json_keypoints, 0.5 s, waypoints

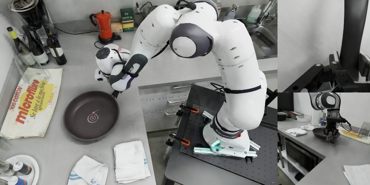R 587 -75 71, -6 -16 -98, -94 34 0, 31. Camera 220 507 976, 22 -55 -81, -93 -38 0
{"arm": {"points": [594.0, -55.7, 189.5, 611.5, -84.1, 71.5, 563.2, -66.7, 71.3]}}

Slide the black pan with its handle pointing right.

{"arm": {"points": [650.6, -60.1, 190.7, 657.6, -82.2, 72.5, 637.7, -79.4, 72.5]}}
